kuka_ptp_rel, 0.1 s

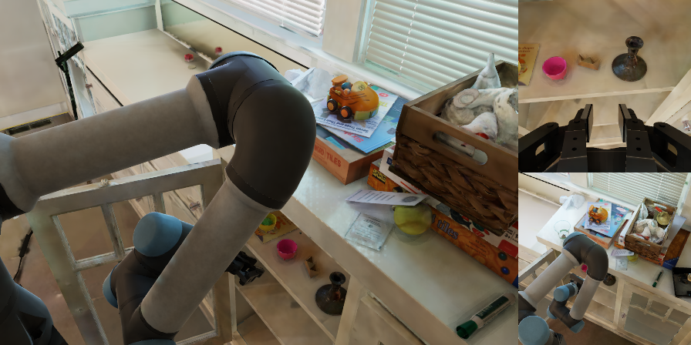R joints -207 -8 134 -259 -84 -6, 453 -50 192, 65 -21 -73, -31 -95 0, 27. Camera 23 -450 908, 59 53 -61, 66 -75 0

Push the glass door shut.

PTP_REL {A1 6.15, A2 -3.40, A3 1.60, A4 3.26, A5 -5.06, A6 6.48}
GRIP(0.0)
